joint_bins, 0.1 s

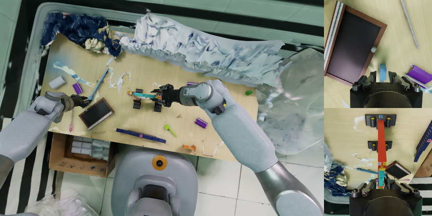R joints -138 -67 89 72 -100 13 50, 566 84 257, 0 72 -69, -100 -1 0, 27. L joints 125 41 -39 -78 74 -26 -19, 517 466 29, 23 -8 -97, 36 93 1, 30. Camera 473 15 987, 6 2 -100, 15 -99 -1

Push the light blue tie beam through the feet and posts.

128 128 128 128 128 128 128 70 130 129 127 129 127 129 128 74
